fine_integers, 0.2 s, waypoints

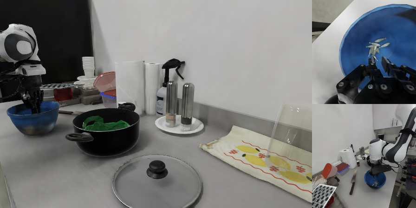R 425 298 88, 0 -1 -100, 64 77 0, 24. Camera 239 -596 368, 68 68 -29, 71 -70 2
42453,29848,8814,10689,29502,-96,2354

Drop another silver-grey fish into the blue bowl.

44099,27675,13213,11114,29182,-243,2397
